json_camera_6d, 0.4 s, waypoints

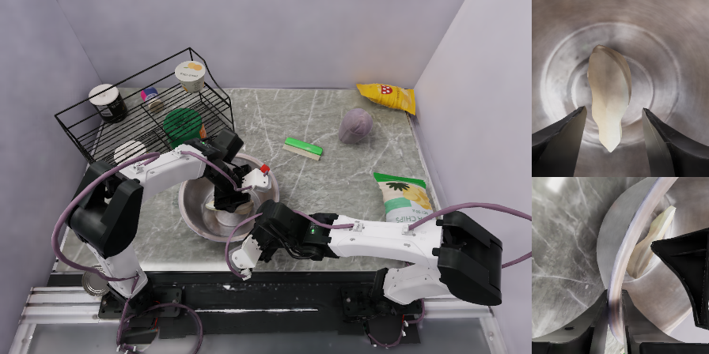R -23 135 802, -63 19 76, -53 -81 -24, 15. L -91 67 883, 42 50 76, 1 83 -55, 59. Camera 861, 2 -51 -86
{"right": {"position": [-0.023, 0.135, 0.802], "rotation": [-0.572, 0.549, -0.609, -0.529, -0.815, -0.238], "gripper": 0.015}, "left": {"position": [-0.091, 0.067, 0.883], "rotation": [0.908, -0.236, -0.346, 0.008, 0.835, -0.550], "gripper": 0.059}}

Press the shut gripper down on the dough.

{"right": {"position": [-0.023, 0.135, 0.802], "rotation": [-0.571, 0.549, -0.610, -0.530, -0.814, -0.237], "gripper": 0.007}, "left": {"position": [-0.090, 0.058, 0.872], "rotation": [0.911, -0.232, -0.341, 0.020, 0.851, -0.525], "gripper": 0.058}}
